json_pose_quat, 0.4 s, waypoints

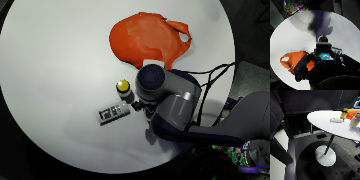R 481 -4 149, -3 -1 -100, 52 85 -2, 60. Camera 451 212 1494, 7 -17 -98, -94 -35 0
{"arm": {"position": [0.481, -0.004, 0.149], "rotation": [0.013, -0.271, -0.963, 0.008], "gripper": 0.060}}

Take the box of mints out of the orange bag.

{"arm": {"position": [0.447, 0.114, 0.144], "rotation": [0.001, -0.505, -0.863, 0.002], "gripper": 0.019}}
